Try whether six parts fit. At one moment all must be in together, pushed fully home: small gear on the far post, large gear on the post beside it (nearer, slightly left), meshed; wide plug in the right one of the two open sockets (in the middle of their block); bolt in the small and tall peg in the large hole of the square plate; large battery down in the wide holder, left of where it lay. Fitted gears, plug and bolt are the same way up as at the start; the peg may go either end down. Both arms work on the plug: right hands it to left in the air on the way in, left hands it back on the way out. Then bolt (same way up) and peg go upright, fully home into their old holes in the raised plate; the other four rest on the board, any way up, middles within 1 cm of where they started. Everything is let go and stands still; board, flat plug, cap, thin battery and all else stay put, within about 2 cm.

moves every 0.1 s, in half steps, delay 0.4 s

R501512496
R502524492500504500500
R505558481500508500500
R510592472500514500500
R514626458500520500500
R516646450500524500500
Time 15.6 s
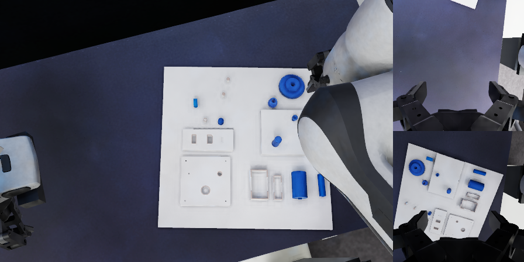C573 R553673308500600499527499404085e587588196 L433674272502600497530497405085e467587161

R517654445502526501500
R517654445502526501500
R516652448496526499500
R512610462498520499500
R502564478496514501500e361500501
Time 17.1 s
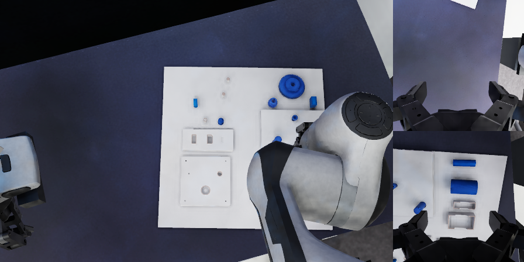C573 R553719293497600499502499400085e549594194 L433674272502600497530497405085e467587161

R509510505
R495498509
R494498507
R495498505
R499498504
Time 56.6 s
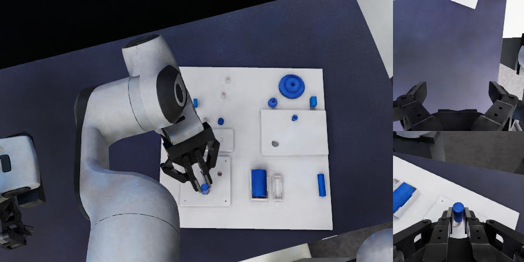C573 R505732289533570437412499453015e502630227 L433674272502600497530497405085e467587161

R498494499
R499494498
R499496498
R499496496
R499498496
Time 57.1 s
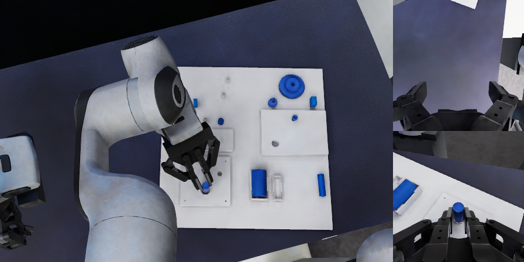C573 R506734290534571438412501453015e501633226 L433674272502600497530497405085e467587161

R499498496
R499498496
R499498496
R499498496
R499498496
R499498496
R499498496
R499498496
R500502494501500502490
R500506494506500502490
R502508494506500502490
R504508495506500502490
R503506497
R502504499
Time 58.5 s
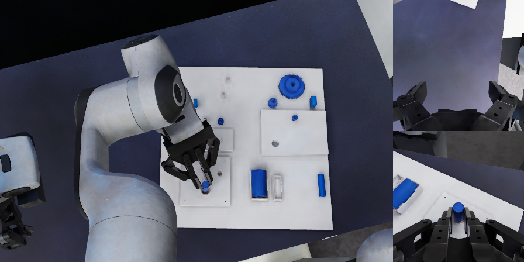C573 R505734290534571438412500452015e501632226 L433674272502600497530497405085e467587161

hold
hold
hold
hold
hold
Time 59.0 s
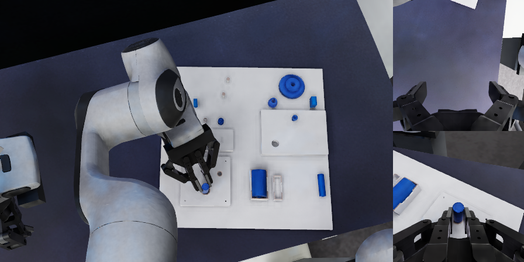C573 R505734289534572439412500452015e501632225 L433674272502600497530497405085e467587161

hold
hold
hold
hold
hold
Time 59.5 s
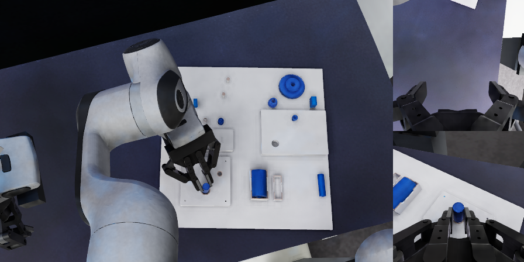C573 R506735289533573440412501452015e501632224 L433674272502600497530497405085e467587161

hold
R499502502
R497502503
R496504505
R496504505
R496504507
R496504507
R495504509
R494504509
R496508505
R498512501
R499514502
R499518502
R502520501
R502524501
R502524501
R502524501
R502524501
R502524501
R502524501
R502524501
R502524501
R502524501
R502498501
R504472499
R504472499
R505472497
R504484493
R506494491497498495490
R508500492495498495490
R508506492495498495490
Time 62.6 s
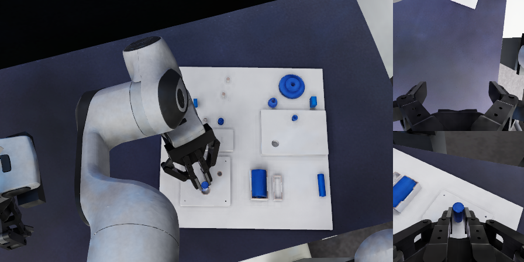C573 R505733290532574441412500453015e502631224 L433674272502600497530497405085e467587161

R508506494497498495490
R508504494497498495490
R507502498497498495490
R507502498
R505502497
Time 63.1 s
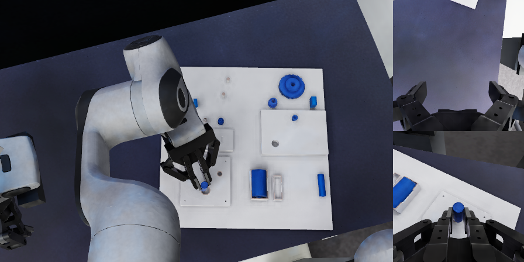C573 R505733290531574441412499453015e502630224 L433674272502600497530497405085e467587161

R505502497
R506500500
R506500502
R506498502
R505498504
R505498504
R503498505
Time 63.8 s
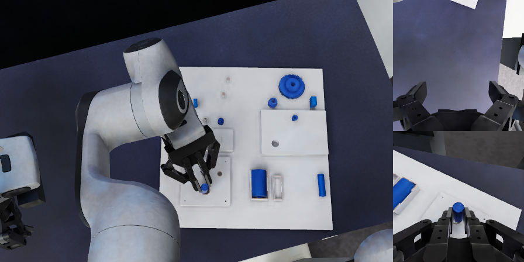C573 R505734289532574440412499453015e502631224 L433674272502600497530497405085e467587161

R501498504
R499500504
R497500503
hold
hold
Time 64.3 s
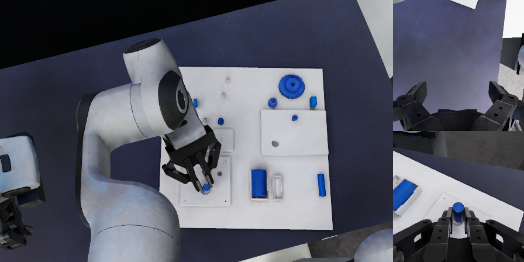C573 R506733289533573440412500452015e502631224 L433674272502600497530497405085e467587161

hold
hold
hold
hold
R501506502
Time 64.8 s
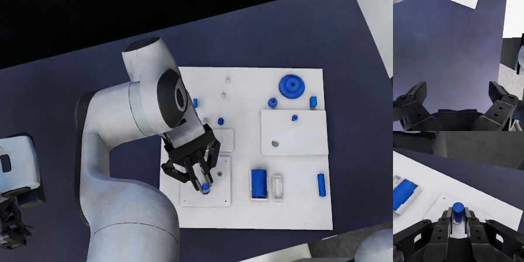C573 R505733289533573440412500452015e502631224 L433674272502600497530497405085e467587161

R501510502
R501510502
R501512504
R499508504
R499508504
R499506504
R497504503
R497504503
R497504503
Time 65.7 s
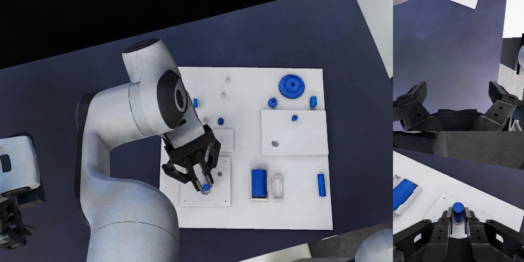C573 R506734289534572440412501452015e502631225 L433674272502600497530497405085e467587161

R497504503
R499504504
R499504504
R498504501
R498502501
R498502501
R498502501
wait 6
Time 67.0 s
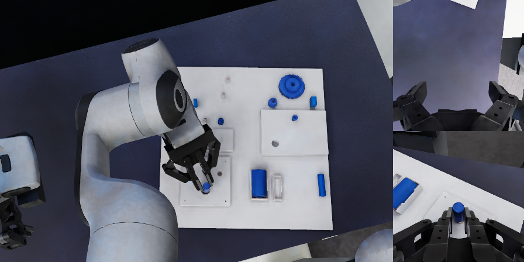C573 R506734289534572440412501452015e501632225 L433674272502600497530497405085e467587161

hold
R501502498
R500504500
R500508500
R499512502
R499514502
R500518500
R500520500
R500524500
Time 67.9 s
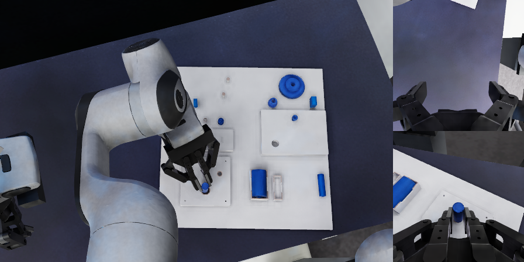C573 R505735290533573440412501452015e501632225 L433674272502600497530497405085e467587161

R500524500
R500524500
R500524500
R500524500
R500524500
R500524500
R500524500
R500524500
R502498499
R502472499
R502472499
R503474497
R503482490
R502490484495498496490
R502498486497496497490
R503504488
R505504489
R505502491
R504500493
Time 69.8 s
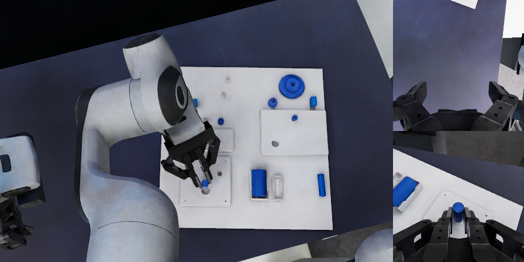C573 R505733291532574441412501453015e501632225 L433674272502600497530497405085e467587161

R505500495
R505500495
R505500495
R505500495
R505500495
R505498497
R504498499
R504498499
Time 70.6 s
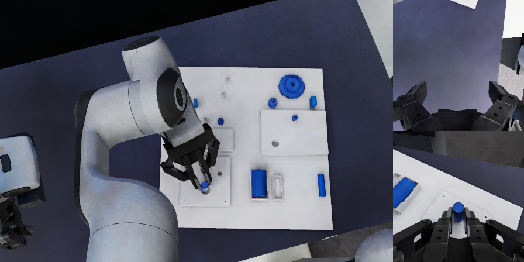C573 R505734290533573440412500453015e501632224 L433674272502600497530497405085e467587161

hold
hold
hold
hold
R500502500
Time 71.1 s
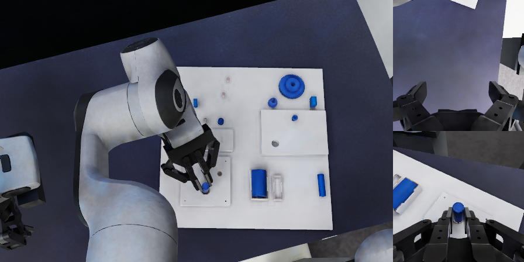C573 R505734289534573440413501452015e501632224 L433674272502600497530497405085e467587161

R500506500
R500508500
R500510500
R500508500
R501506502
R501506502
R501504504
R501504504
R499504502
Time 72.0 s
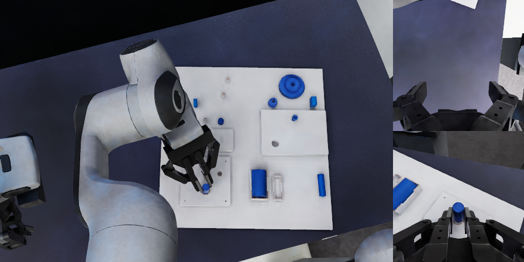C573 R506734289535572440413502451015e501632224 L433674272502600497530497405085e467587161

R499504502
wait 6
R496502501
R496500501
R496500501
R496500501
R496500501
R496500501
hold
hold
hold
hold
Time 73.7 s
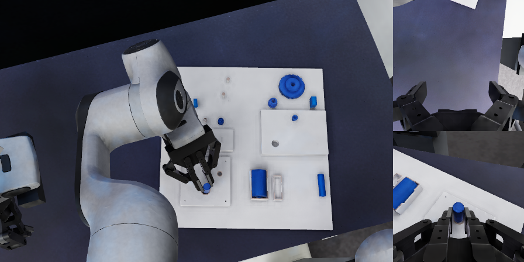C573 R506735289534573440413501451015e501632224 L433674272502600497530497405085e467587161

R497500503
R496502505
R496502505
R496504505
R496504505
R496504505
R497506503
R497506503
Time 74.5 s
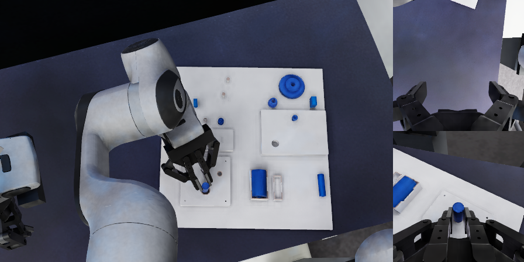C573 R505735290534573441413501451015e501632225 L433674272502600497530497405085e467587161

R502508499
R504512493
R506514493
R506518493
R506520493
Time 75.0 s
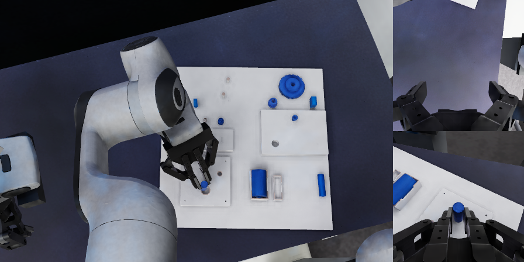C573 R505735291533573440413500451015e501632225 L433674272502600497530497405085e467587161

R506524493
R506524493
R506524493
R506524493
R506524493
R506524493
R506524493
R506524493
R506524493
R506498491
R509472490
R509472490
R509472490
R509482488
R511490484
R511498484
R510504486
R512504487
R511504489
R511502491
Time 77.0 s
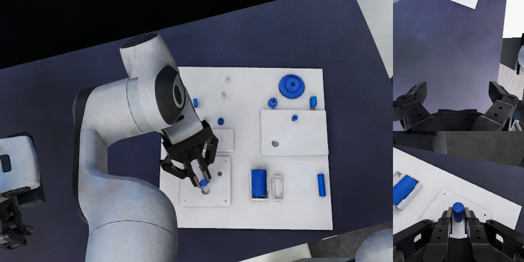C573 R504733291533574441412500452015e501632225 L433674272502600497530497405085e467587161

R511502491
R509500490
R509500490
R508500492
R506500493
R505500497
hold
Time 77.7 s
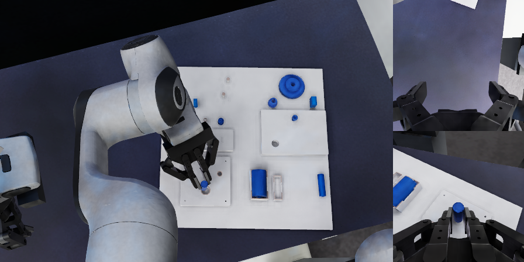C573 R505733290533573440412500452015e501632225 L433674272502600497530497405085e467587161

hold
hold
hold
hold
hold
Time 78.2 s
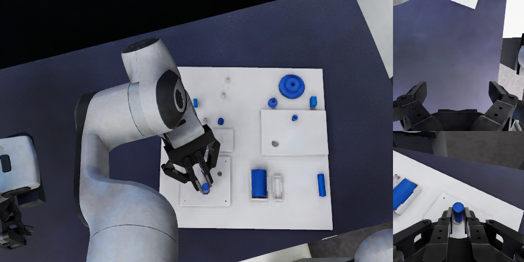C573 R506734289534573440412501452015e501632224 L433674272502600497530497405085e467587161

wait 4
R498502501
R498506501
R498508501
R498508501
R498506501
R499504502
R499504502
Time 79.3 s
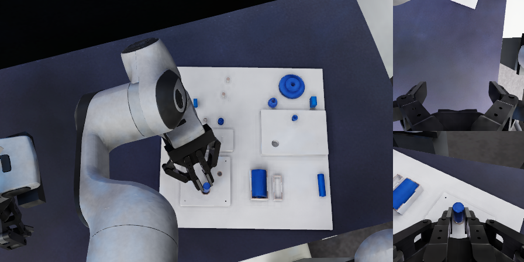C573 R506734289534573441413502451015e501632224 L433674272502600497530497405085e467587161

R499504504
R499504504
R498502501
R496502501
R496502501
R494502500
R496500501
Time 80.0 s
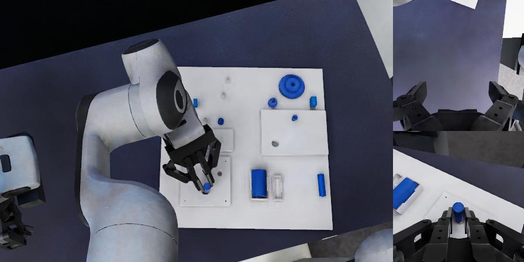C573 R506735289534573440413502451015e501632224 L433674272502600497530497405085e467587161

R496500501
hold
hold
hold
hold
R498502501
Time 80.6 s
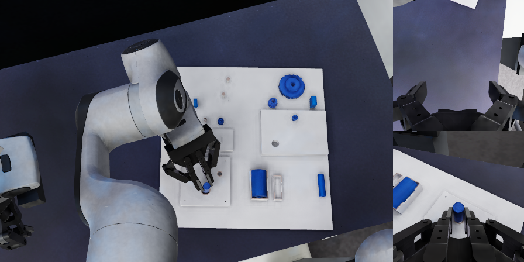C573 R506735290534573440413501451015e501632225 L433674272502600497530497405085e467587161

R496504501
R495504503
R493504502
R493504502
R493504502
R494504500
R496506501
R501508498
R504512495
R504514495
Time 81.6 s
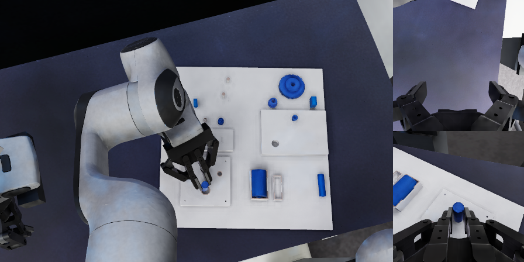C573 R505735290534573441413501451015e501632225 L433674272502600497530497405085e467587161

R504518495
R505520495
R505524495
R505524495
R505524495
R505524495
R505524495
R505524495
R505524495
R505524495
R505524495
R506498493
R506472491
R506472491
R506474491
R507482489
R508492486
R508496486
R508502486
R508502486
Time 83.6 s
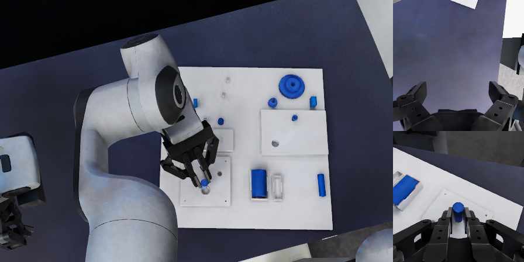C573 R505733291533573441412501452015e501632225 L433674272502600497530497405085e467587161

R508500486
R508500488
R509498490
R509498490
R509498490
R507498489
R506498491
R504498493
R503496497
R502496501
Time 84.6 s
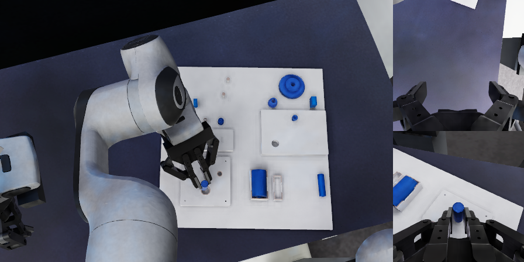C573 R505734290533573440412501452015e501632225 L433674272502600497530497405085e467587161

R501496502
R501496504
R501498504
hold
hold
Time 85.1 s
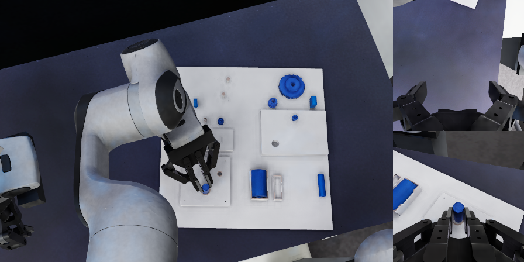C573 R506734289534572440413501452015e501632224 L433674272502600497530497405085e467587161

hold
R500504500
R500508500
R500510500
R500510500
R500510500
R499510502
R501510502
R501508502
R501506502
R501504504
R499502504
R499502504
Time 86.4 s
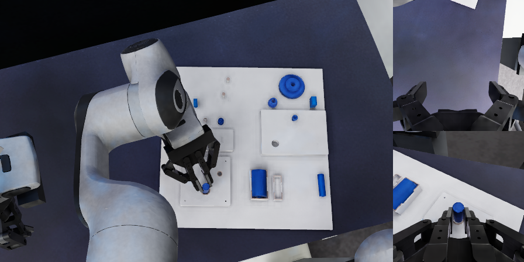C573 R506734289534573440413501451015e501632224 L433674272502600497530497405085e467587161

hold
hold
hold
hold
R496500501
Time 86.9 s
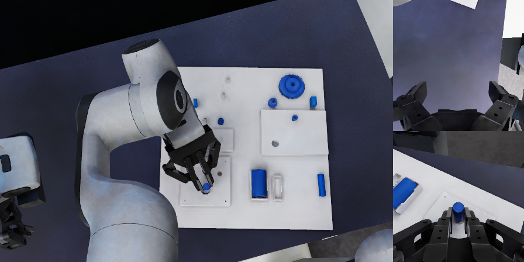C573 R506735289534573440412501452015e501632224 L433674272502600497530497405085e467587161

R496500501
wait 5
R500502500
R499504502
R498508501
R495512503
R495514503
R496518501
R496520501
R498524501
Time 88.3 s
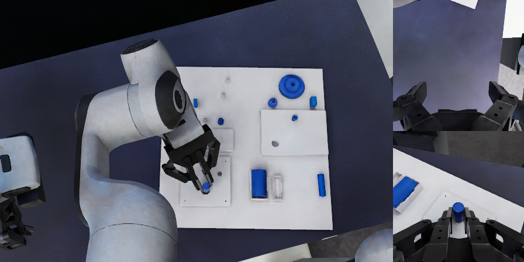C573 R506735290534573440413502451015e501633224 L433674272502600497530497405085e467587161

R498524501
R498524501
R498524501
R498524501
R498524501
R498524501
R498524501
R498524501
R498498499
R498472499
R498472499
R499474498
R500482494
R501488490
R501494488
R501498488
R501498488
R503498488
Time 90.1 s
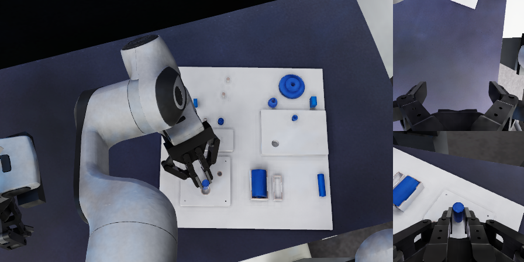C573 R505734291534573441412501452015e501632225 L433674272502600497530497405085e467587161

R503496490
R502496492
R502496492
R502496492
R502496492
R502496492
R502496492
R504496495
R504496495
R503496497
R502496499
R502496501
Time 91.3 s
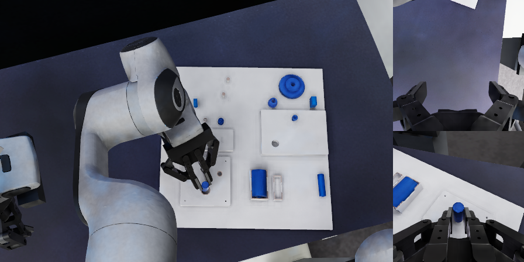C573 R505734290534573441413501451015e501632224 L433674272502600497530497405085e467587161

R500496500
R500496500
hold
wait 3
R498502499
R500506500
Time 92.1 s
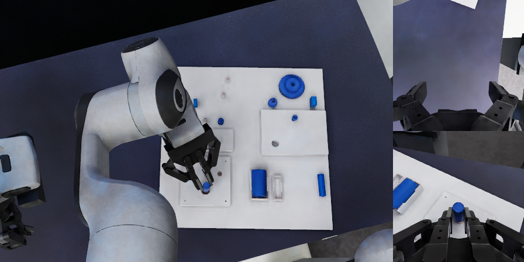C573 R506734289534573440412502452015e501632224 L433674272502600497530497405085e467587161

R500506500
R500508500
R498508499
R498508499
R498508499
R498508499
R498508499
R498506501
R499506504
R498504506
R498504506
R498502506
R499502504
hold
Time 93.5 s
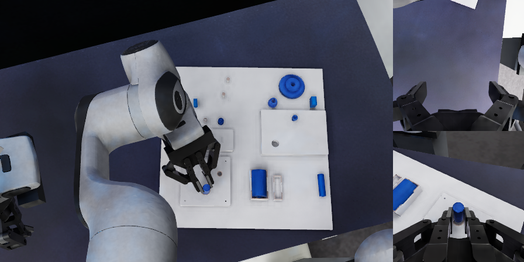C573 R506734289535572440413502451015e501632224 L433674272502600497530497405085e467587161

hold
hold
R496500499
R496500499
R496500499
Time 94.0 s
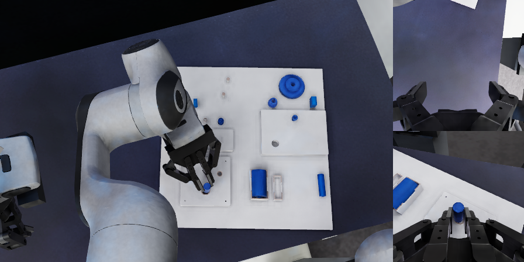C573 R506735289534573440413502452015e501632224 L433674272502600497530497405085e467587161

R496500499
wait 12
R499500502
R497502503
R497502503
R496502505
R496504507
R496504507
R494504509
R494504509
R496508507
R497510503
R497514503
R499518502
R499520502
R499524502
R499524502
R499524502
R499524502
R499524502
R499524502
R499524502
R499524502
R499524502
R500498500
R502472501
R502472501
R502474499
R503482497
R507490496
R510496494
R510502494
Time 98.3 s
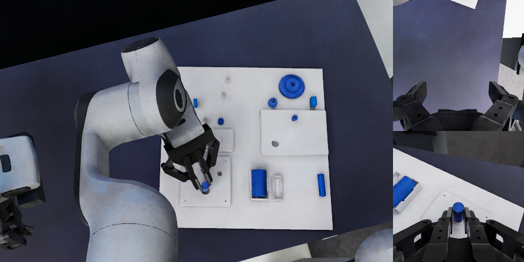C573 R505734290533573441412500452015e501632224 L433674272502600497530497405085e467587161

R510502494
R509500496
R511500499
R511498499
R511498499
R511498499
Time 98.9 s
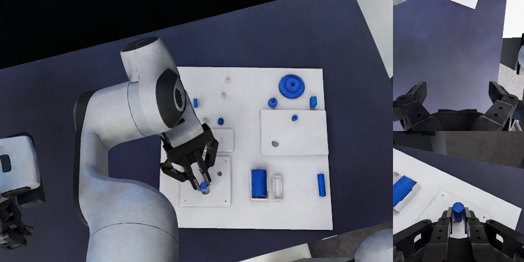C573 R504734290533573440413500452015e502631224 L433674272502600497530497405085e467587161

R511498499
R511498499
R511498499
R510498501
R508498500
R506498502
R506498502
R503498503
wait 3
